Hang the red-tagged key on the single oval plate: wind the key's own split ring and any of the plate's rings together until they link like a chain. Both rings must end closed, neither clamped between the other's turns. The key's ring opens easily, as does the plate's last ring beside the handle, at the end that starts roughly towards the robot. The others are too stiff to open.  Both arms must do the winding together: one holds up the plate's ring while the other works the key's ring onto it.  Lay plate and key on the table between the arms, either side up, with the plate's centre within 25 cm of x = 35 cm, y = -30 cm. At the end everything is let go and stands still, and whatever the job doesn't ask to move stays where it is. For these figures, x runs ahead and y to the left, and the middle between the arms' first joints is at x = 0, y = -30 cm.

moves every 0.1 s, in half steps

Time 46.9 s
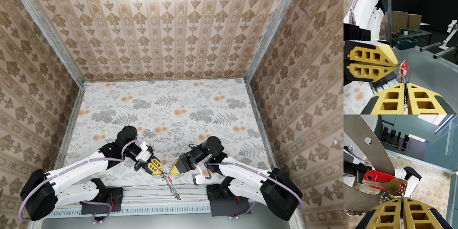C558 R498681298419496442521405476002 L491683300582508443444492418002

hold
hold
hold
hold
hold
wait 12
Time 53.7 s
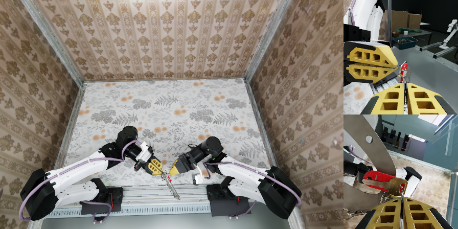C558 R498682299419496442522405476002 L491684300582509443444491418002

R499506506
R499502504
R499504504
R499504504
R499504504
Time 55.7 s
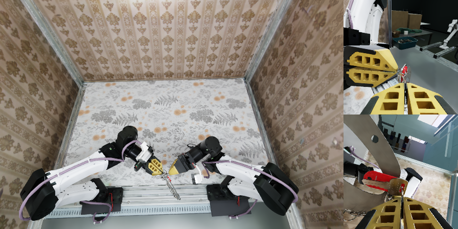C558 R498683299420496441522406476002 L491684300582509443444491418002

R495504505
R494506507
R494506507
R492504506
R492504506
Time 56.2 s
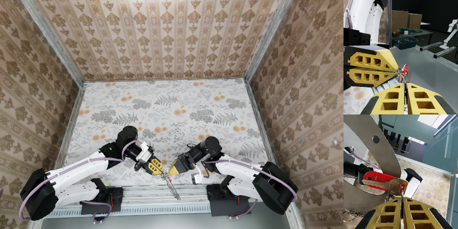C558 R498683299420496440523406475002 L491684300582509443444491418002

R494504507497504497499
R494504507497504497499
R494504507
R494502507
R494502507
R494502507
R494502507
R495500505 L500496498
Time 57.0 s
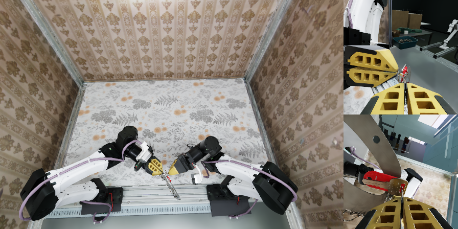C558 R498683299420497440523406475002 L491684300582509444444490418002

R495500505 L498496498
R495500505 L498496498
R496498507 L500496498
R496496507 L500494498
R496496509 L500496498
R496496509 L500496498
R496494509 L500496498
R496492509 L500496498
R498490510 L500496498
R498488510 L500496498
R498488510 L500496498
R498488510 L500496498
R498488510 L500496498
R498488510 L500496498
R498488510 L500496498
R498488510 L500496498
R498488510 L500496498
R498488510 L500496498
R498488510 L500496498
R498488510 L500496498
R498488510 L500496498
R498488510 L500496498
R498488510 L500496498
R497488512 L500496498
R499488514500504502499 L500496498
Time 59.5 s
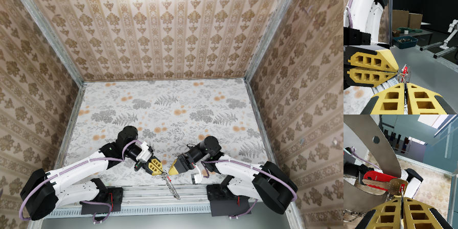C558 R497684299420497440522405476002 L491685301583509444445490417002

R500488516 L498496498
R502484517502506502499 L497494493
R502482517503508505499 L496494491498506498499
R501482515503508505499 L496494491498506498499
R501482515503506505499 L496494491498506498499
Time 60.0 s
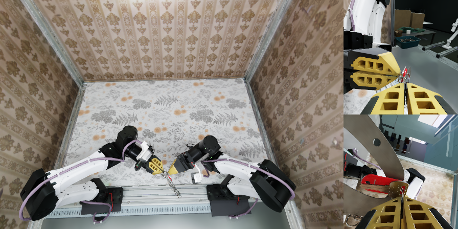C558 R497685300420497440520405478002 L492684302583510446446491416002

R501482515503506505499 L496496491498506498499
R501482515503506505499 L496496491498506498499
R501484515503506505499 L496496491498506498499
R501484515503506505499 L496496491498506498499
R501484515503506505499 L496498491498506498499
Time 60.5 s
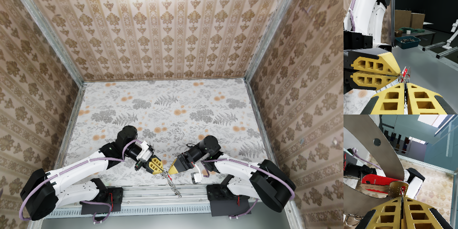C558 R497685300420497440521405477002 L492684302583509446446491416002

R499486514503506505499 L494498490498506498499
R499486514503506503499 L494498490498506498499
R499486514503506503499 L496500491
R499486514503506503499 L496500491
R499488514503506505499 L496500491
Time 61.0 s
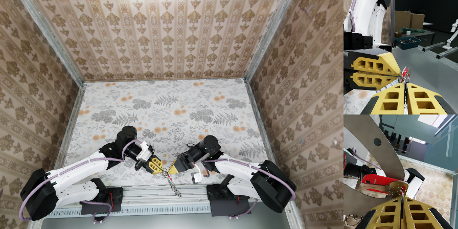C558 R497684300420497440521405477002 L492684302584509446446492416002

R499488514503506505499 L494500490
R499488514503506505499 L496500491
R501484515502506502499 L496500491
R502484517502506502499 L496500491
R502482517502506502499 L496500491
R504480519502506502499 L496500491
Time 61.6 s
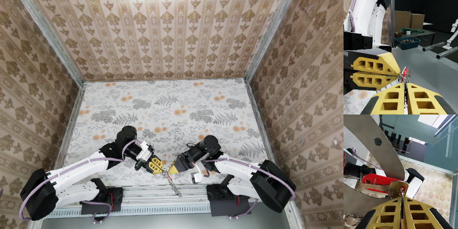C558 R497684300420497440521405477002 L492684302584508446446492416002

R504478519502506502499 L494500490
R506476520502508502499 L494502490498506502499
R504476519503508505499 L494502490498506502499
R502478519503508505499 L494502490497506503499
R500478518503508505499 L494502490497506503499
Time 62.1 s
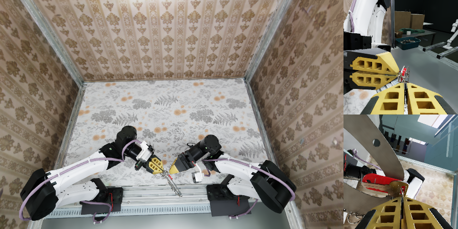C558 R498684300421498439520404478002 L492684302584508446446493416002

R500478520503508505499 L494502490495506503499
R500478520503508505499 L494502490495506503499
R500478518505508507499 L494502490495506503499
R500478518505508507499 L494502490495506503499
R500478518505508507499 L494502490495506503499
